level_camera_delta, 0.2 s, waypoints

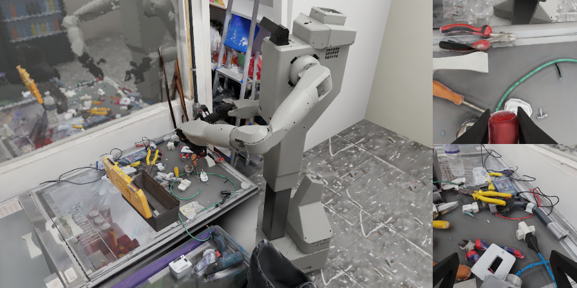R -118 1159 1869, -88 34 -33, -35 0 94, 89. L -69 1175 1626, 43 86 28, 56 -1 -83, 27. Camera 1307, 0 56 83, 100 0 0

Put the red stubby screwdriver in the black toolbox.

R500502501500500500499 L485493455496471502493
